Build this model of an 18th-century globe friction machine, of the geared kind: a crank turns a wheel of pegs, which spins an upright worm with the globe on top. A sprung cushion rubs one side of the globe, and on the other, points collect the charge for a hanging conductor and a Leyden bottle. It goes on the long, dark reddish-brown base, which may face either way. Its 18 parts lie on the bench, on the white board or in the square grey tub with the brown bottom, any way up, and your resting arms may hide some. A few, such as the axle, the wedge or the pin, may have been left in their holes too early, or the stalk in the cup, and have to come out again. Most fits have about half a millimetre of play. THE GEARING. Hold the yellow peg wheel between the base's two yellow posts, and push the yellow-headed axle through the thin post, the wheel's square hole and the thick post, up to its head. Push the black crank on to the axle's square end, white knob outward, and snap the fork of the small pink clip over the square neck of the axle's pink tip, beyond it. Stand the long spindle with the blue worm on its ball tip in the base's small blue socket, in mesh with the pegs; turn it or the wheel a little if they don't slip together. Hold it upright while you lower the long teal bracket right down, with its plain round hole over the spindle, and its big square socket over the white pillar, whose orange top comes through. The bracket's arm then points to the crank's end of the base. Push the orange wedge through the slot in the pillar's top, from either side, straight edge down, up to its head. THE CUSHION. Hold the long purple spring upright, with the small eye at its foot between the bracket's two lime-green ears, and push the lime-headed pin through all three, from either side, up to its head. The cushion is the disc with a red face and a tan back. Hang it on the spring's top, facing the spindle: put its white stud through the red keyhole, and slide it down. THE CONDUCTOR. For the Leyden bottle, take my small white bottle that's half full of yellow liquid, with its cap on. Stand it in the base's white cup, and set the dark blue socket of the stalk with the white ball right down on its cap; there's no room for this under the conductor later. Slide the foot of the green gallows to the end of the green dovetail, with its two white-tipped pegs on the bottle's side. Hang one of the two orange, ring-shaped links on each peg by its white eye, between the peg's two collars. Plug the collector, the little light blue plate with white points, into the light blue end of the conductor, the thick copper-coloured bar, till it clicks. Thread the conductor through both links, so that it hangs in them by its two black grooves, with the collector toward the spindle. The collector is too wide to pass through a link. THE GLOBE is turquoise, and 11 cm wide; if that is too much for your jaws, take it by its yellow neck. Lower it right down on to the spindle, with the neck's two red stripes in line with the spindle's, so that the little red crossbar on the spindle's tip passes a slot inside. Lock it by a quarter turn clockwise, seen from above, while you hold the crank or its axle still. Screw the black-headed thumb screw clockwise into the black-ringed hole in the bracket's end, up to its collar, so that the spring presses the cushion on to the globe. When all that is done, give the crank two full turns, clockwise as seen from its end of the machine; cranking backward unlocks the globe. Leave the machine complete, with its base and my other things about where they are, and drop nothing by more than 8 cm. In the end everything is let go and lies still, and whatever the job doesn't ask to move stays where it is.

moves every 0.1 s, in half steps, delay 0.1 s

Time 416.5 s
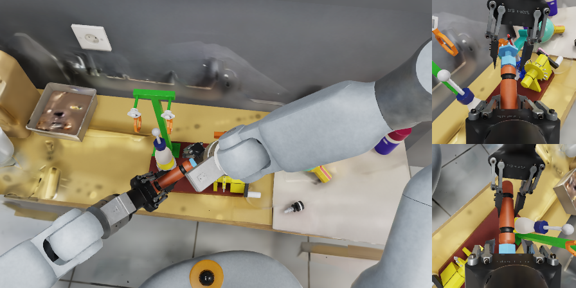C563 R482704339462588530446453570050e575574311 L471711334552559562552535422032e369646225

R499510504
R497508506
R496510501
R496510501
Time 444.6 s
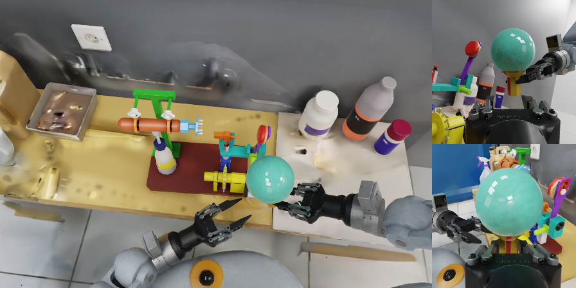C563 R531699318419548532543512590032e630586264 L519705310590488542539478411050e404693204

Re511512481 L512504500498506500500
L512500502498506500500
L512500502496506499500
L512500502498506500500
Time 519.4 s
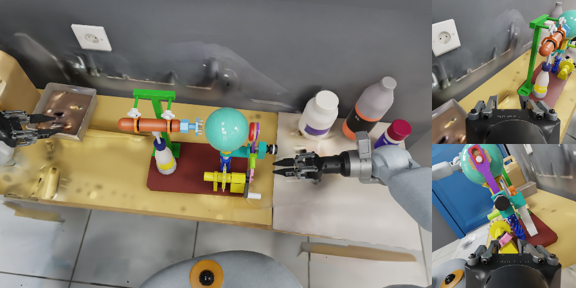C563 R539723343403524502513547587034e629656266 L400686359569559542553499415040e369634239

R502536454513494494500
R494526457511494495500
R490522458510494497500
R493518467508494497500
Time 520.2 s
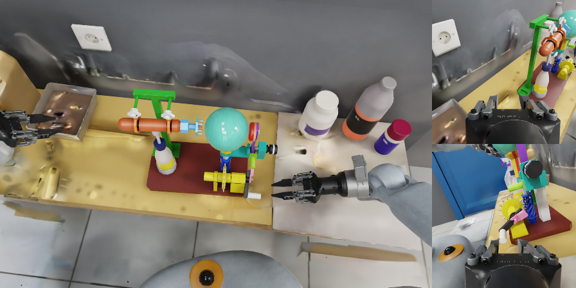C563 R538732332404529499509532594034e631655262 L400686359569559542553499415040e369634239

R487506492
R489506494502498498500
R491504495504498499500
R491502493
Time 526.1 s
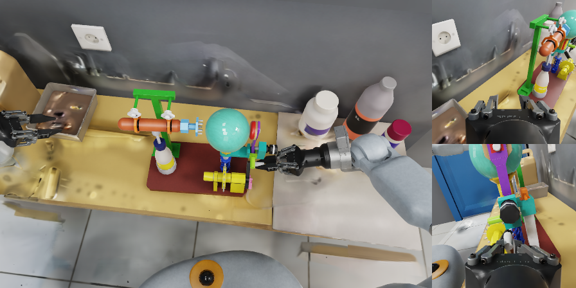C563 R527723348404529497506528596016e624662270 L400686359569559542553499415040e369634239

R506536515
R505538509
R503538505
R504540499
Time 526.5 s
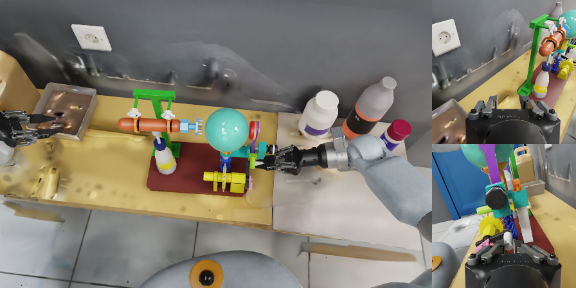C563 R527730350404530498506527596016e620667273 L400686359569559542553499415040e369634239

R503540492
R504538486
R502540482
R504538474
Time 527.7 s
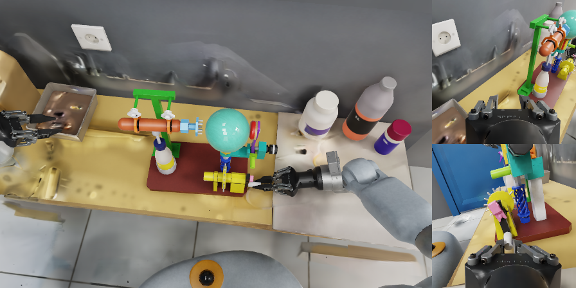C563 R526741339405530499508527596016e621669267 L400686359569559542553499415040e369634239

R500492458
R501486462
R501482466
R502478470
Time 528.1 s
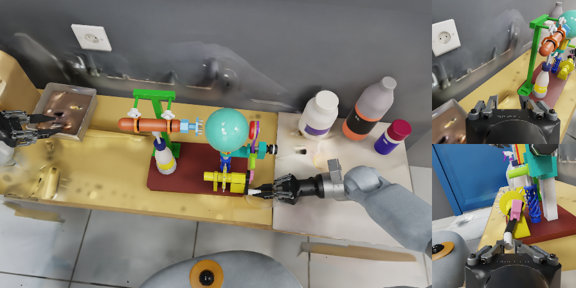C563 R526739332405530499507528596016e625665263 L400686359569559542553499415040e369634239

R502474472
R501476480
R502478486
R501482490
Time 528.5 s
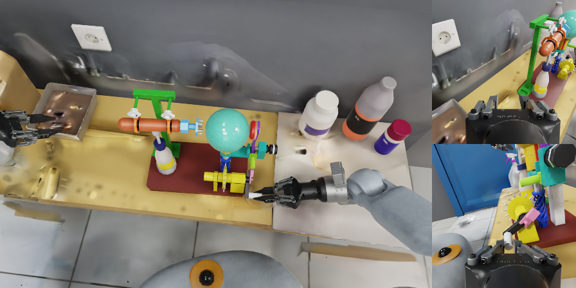C563 R526735328405530499507528596016e628660261 L400686359569559542553499415040e369634239

R501484492
R501490494
R501494496e499504494
R503496496e499506494
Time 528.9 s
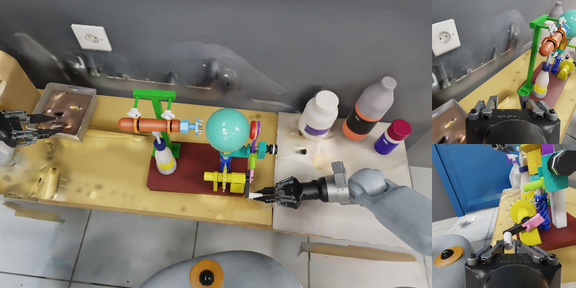C563 R526733328405530499507528596016e629658261 L400686359569559542553499415040e369634239

R503498496
R501498496
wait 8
R503496496
R501494496
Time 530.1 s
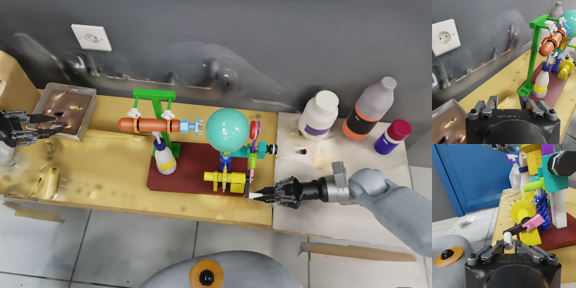C563 R526733328405530499507528596016e629659260 L400686359569559542553499415040e369634239

R501488496
R501482496
R501476496
R502474498
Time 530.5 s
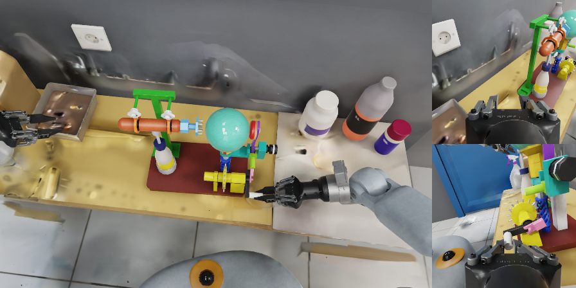C563 R526730327405530498507528596016e630658260 L400686359569559542553499415040e369634239

R502470502
R501468506
R502466512
R501466518
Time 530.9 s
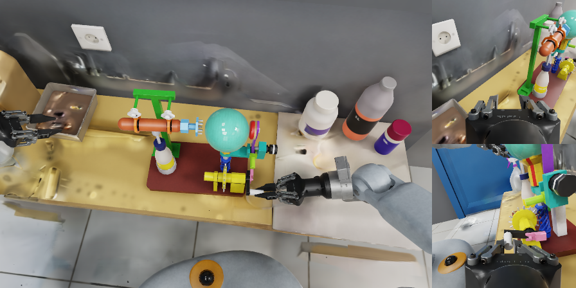C563 R526726328405531498507528596016e631655260 L400686359569559542553499415040e369634239

R503466525
R504466531
R505468539
R504472545
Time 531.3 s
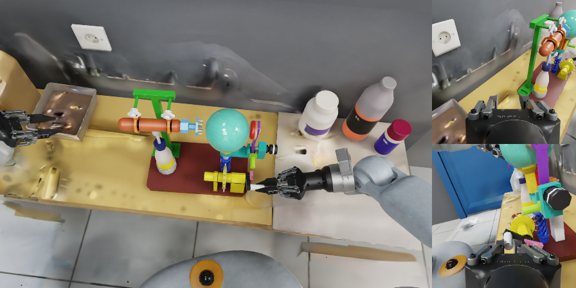C563 R526722331405531496506529595016e631654261 L400686359569559542553499415040e369634239

R505478549e486524510
R505484553e484528510
R506492555
R507500553
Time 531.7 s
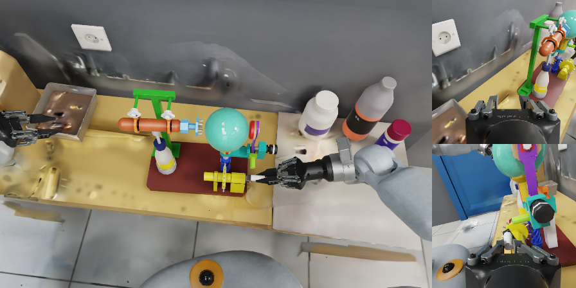C563 R526719337405530496505529596016e629658263 L400686359569559542553499415040e369634239

R508510547
R506516543
R507522539
R507528535
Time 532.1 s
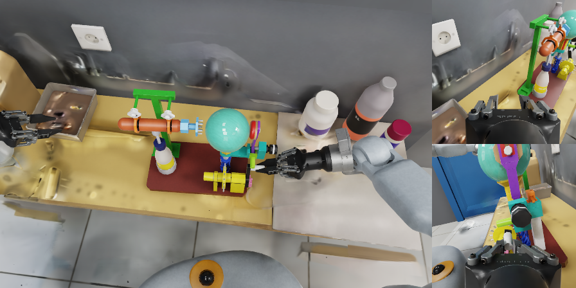C563 R527720345404529497505528596016e625663267 L400686359569559542553499415040e369634239

R506532527
R507536525
R506536517
R506540513
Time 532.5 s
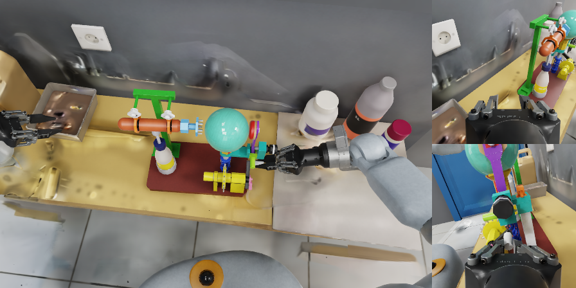C563 R527725350404529498506527596016e621667270 L400686359569559542553499415040e369634239

R505542507
R504542501
R505542495
R504542488
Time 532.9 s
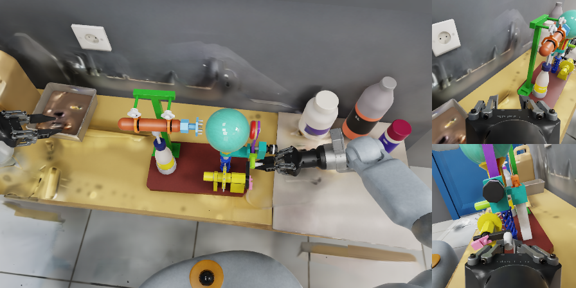C563 R527731350404529498506527596016e618670271 L400686359569559542553499415040e369634239

R502542482
R503542476
R502538472
R502532468
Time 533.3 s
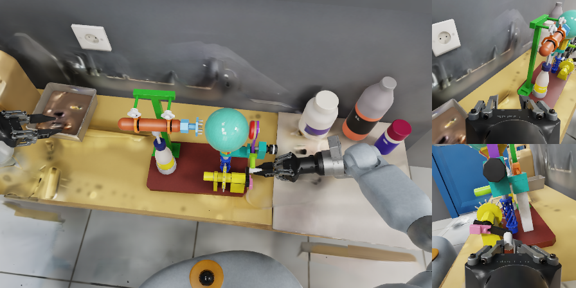C563 R527737348404529499507527596016e617672270 L400686359569559542553499415040e369634239

R501528464
R500524460
R500516458e516486486
R500512458e518484486
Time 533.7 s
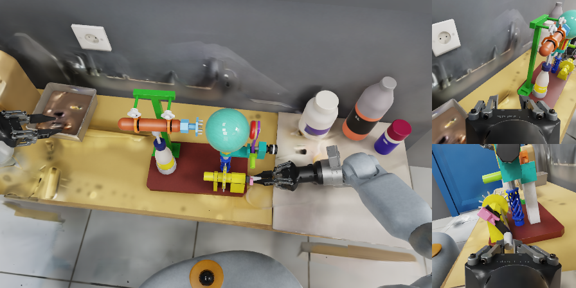C563 R527741343405530499508527596016e618672267 L400686359569559542553499415040e369634239

R500504458
R500500458
R499494462
R499488464
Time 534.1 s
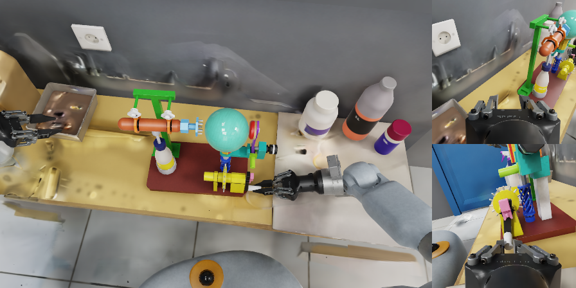C563 R526741336405530499507527596016e622669264 L400686359569559542553499415040e369634239

R499484465
R500480468
R500476472
R499474476
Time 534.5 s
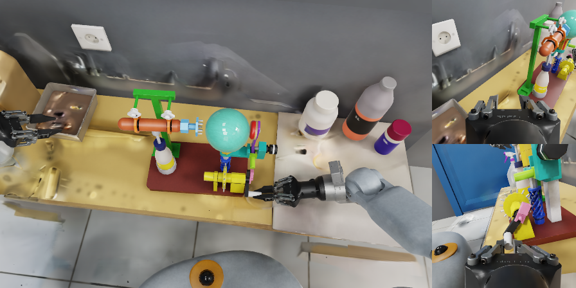C563 R526737330405530499507528596016e626664261 L400686359569559542553499415040e369634239

R500470482
R500468486
R501472492
R501476496
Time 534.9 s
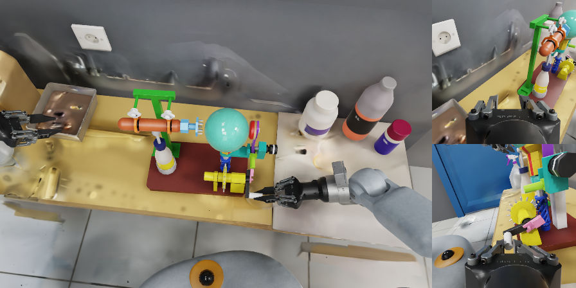C563 R526732327405530498507528596016e629659259 L400686359569559542553499415040e369634239

R500482498e503496492
R500484500e503500494
R500488500
R500494498
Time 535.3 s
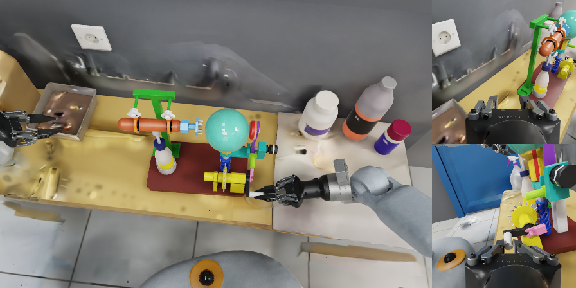C563 R526729327405531498507528596016e630658258 L400686359569559542553499415040e369634239

R500494498
R500496498
R500496498
R500496498
R500496498
R500496498
R500496498
R500496498
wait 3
R500496498500498500514
R500496498500498500513
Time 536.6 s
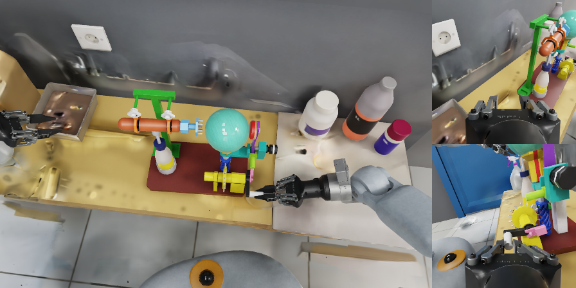C563 R526729327405530498507528596017e630658258 L400686359569559542553499415040e369634239

R500498500500500500510
R499500506
R501500504
hold
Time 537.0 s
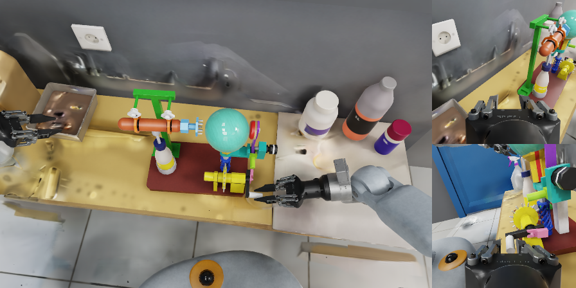C563 R526728327405530498507528596027e630657258 L400686359569559542553499415040e369634239

hold
R510496501
R520494503
R538490499
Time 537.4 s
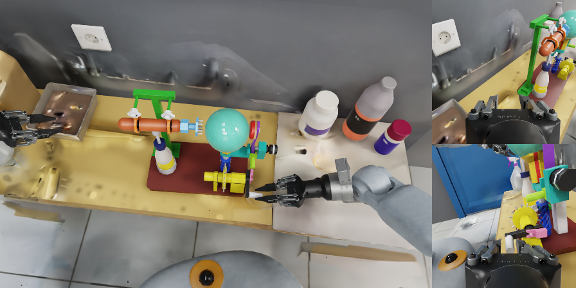C563 R527727327405530498507528596027e631656258 L400686359569559542553499415040e369634239

R554486501
R568486501
R572484502
R556492502
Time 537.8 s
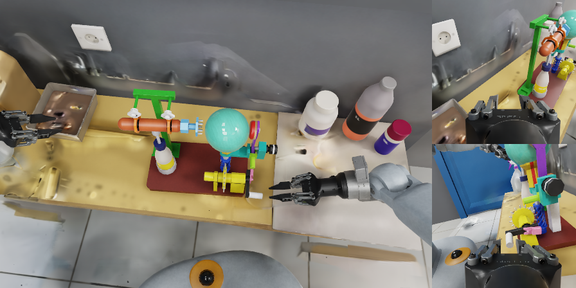C563 R537724327405530498506528596027e634650257 L400686359569559542553499415040e369634239

R558476502e511470491
R569456497e517450492
R580448503
R581452499
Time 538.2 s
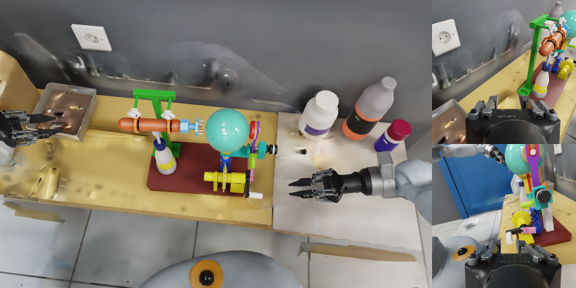C563 R550716327404529498507528596027e636642256 L400686359569559542553499415040e369634239

R549476497
R518498499
R501502496
hold
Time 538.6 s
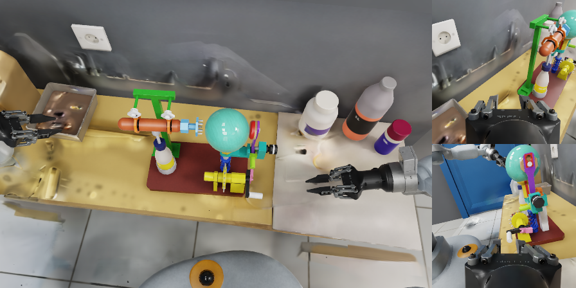C563 R558711327405531498507528596027e638633257 L400686359569559542553499415040e369634239

hold
hold
hold
hold
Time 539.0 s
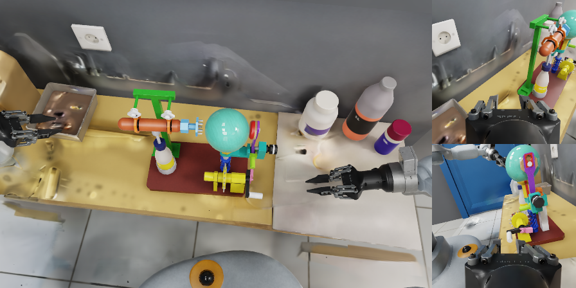C563 R558711327405531498507528596027e638633257 L400686359569559542553499415040e369634239

hold
hold
hold
hold
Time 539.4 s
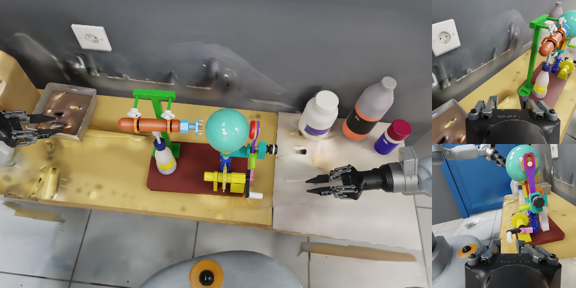C563 R558711327405531498507528596027e638633257 L400686359569559542553499415040e369634239

hold
hold
hold
hold
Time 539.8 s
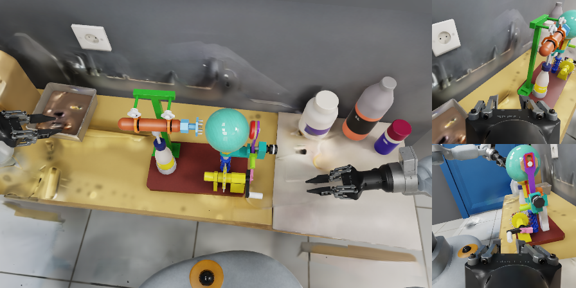C563 R558711327405530498507528596027e638633257 L400686359569559542553499415040e369634239

done
